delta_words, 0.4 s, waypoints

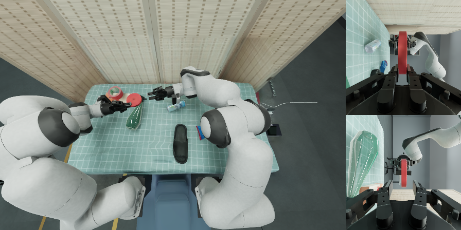R -152 673 414, -97 0 -25, 0 -100 0, 42. L -285 671 347, 98 0 19, 0 -100 0, 15. Camera 876, -1 92 38, 100 1 0

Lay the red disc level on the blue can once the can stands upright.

R left 54 up 2 near 16 tipaway 0 close 1 L right 1 tipaway 0 close 15
